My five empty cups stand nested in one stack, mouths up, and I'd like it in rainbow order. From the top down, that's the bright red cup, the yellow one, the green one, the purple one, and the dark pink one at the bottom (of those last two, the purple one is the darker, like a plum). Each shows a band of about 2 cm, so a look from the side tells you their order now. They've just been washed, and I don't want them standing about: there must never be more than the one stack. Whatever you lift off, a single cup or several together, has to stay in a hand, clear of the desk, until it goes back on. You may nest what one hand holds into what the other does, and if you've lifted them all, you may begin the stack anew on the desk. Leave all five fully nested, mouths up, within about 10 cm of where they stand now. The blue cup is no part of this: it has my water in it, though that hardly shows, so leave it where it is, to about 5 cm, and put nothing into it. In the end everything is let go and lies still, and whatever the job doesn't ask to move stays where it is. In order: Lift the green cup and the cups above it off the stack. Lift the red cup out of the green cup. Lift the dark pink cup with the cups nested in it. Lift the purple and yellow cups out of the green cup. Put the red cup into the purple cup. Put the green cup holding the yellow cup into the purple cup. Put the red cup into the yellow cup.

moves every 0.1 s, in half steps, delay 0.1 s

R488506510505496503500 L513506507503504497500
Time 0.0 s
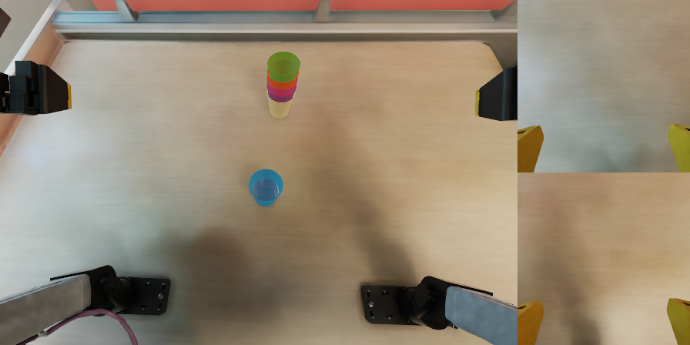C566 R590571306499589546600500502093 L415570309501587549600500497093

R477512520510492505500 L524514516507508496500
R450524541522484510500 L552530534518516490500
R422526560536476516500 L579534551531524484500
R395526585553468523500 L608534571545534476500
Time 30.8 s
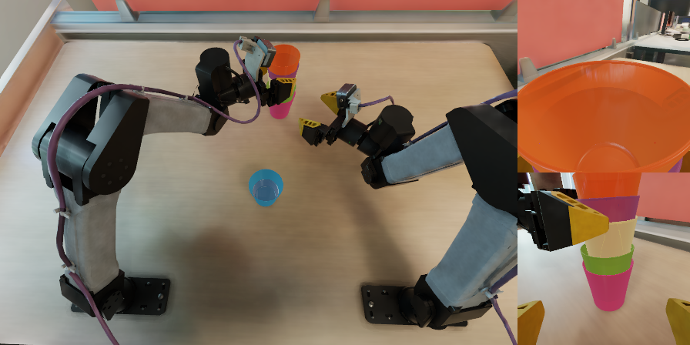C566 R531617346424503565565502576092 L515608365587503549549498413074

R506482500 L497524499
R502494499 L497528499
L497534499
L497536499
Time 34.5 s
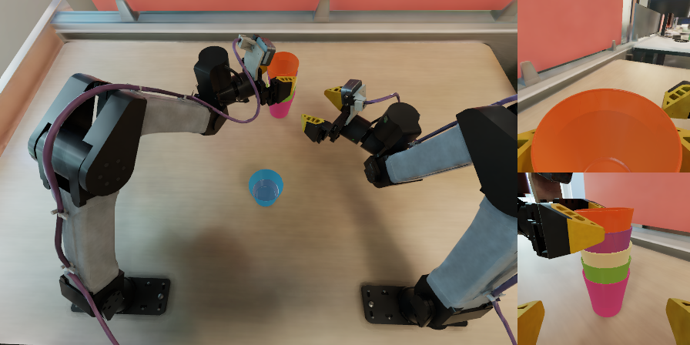C566 R532615347425501566566501575092 L515605365587502549549498413074

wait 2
L500504500500500500506
L500504500
hold
L500502500
L500468500
L500434500
R497502505 L500390500
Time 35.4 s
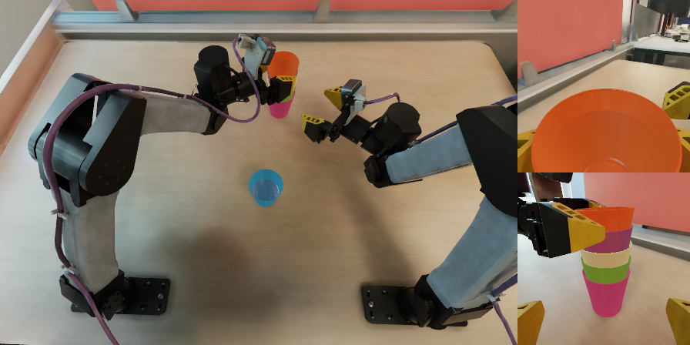C566 R532615347425501566566501575092 L515605366587503549549498413074

R492506509 L499346496
R468508533 L487344500506498498500
R446510556 L476370503506496498500
R422516579 L444432524500488500500
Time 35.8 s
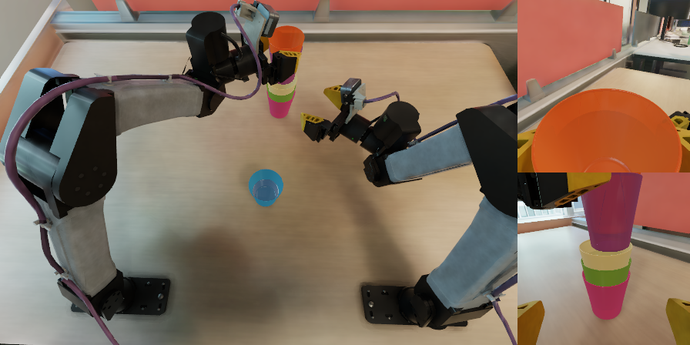C566 R529612349424498565565499576092 L515584366587500549549500413074

R412536586491502499500 L416482545494482502500
R424550578486506496500 L384508563492476502500
R435552573486506496500 L370510568496472501500
R454550554486508496500 L386530552498476501500
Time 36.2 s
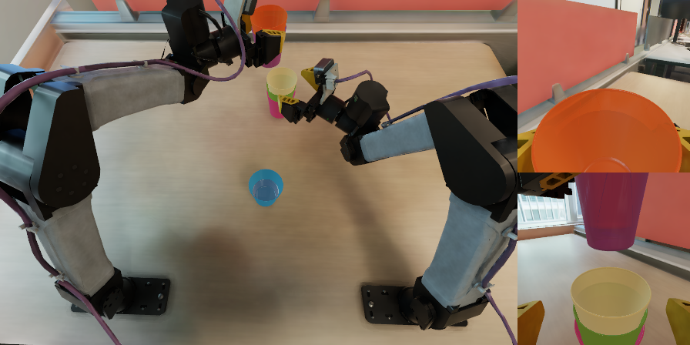C566 R515611360423497563563498577092 L500583376581501559559499419074

R465548542488508495500 L409554537498482501500
R481548527488506495500 L447570517498490501500
R489544520491504497500 L475576508
R495542516491504497500 L494562502
